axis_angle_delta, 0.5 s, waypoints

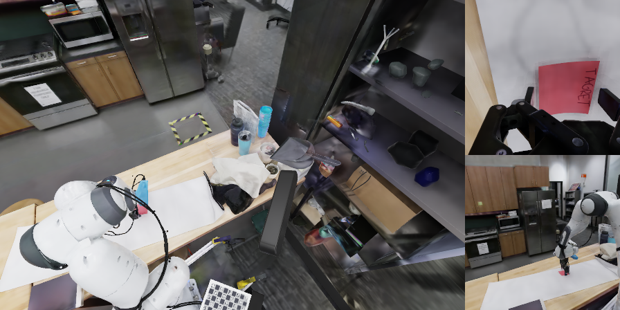R 483 -30 21, 0 0 -100, -91 42 0, 82. Camera -149 -203 1116, 45 -35 -82, -62 -78 0

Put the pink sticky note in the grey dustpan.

position: -0.1 -0.1 -1.1; rotation: 0.70 0.00 -0.72 0.2; gripper: 8.2
